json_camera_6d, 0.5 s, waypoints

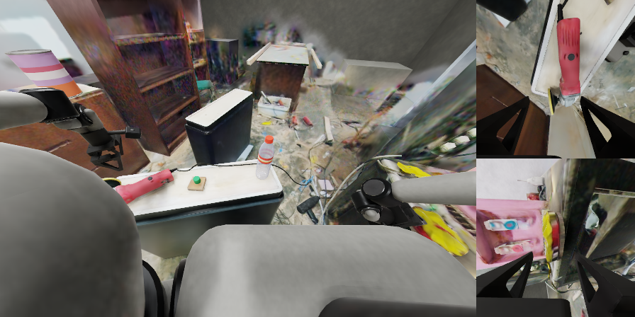R 552 215 435, 94 34 7, -28 64 71, 74. L -436 6 490, -1 70 71, 51 62 -60, 87. Base. Camera 1202, 1 -70 -71
{"right": {"position": [0.552, 0.215, 0.435], "rotation": [-0.200, 0.688, -0.697, -0.282, 0.641, 0.714], "gripper": 0.074}, "left": {"position": [-0.436, 0.006, 0.490], "rotation": [0.863, -0.354, 0.361, 0.505, 0.618, -0.602], "gripper": 0.087}, "base": [0.000, 0.000, 0.000]}

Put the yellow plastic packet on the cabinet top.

{"right": {"position": [0.552, 0.219, 0.441], "rotation": [-0.184, 0.687, -0.703, -0.229, 0.666, 0.710], "gripper": 0.076}, "left": {"position": [-0.436, 0.006, 0.490], "rotation": [0.863, -0.354, 0.360, 0.505, 0.618, -0.603], "gripper": 0.088}, "base": [0.000, 0.000, 0.000]}
